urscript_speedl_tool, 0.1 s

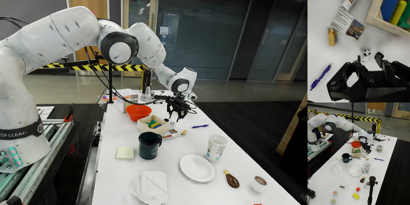R 179 485 860, -10 99 13, -88 -15 46, 46. Camera 531, 4 40 91, 100 -9 0

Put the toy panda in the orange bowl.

speedl(in_tool([0.000, -0.002, 0.040, 0.00, 0.01, -0.03]), a=5)
rq_move(114)
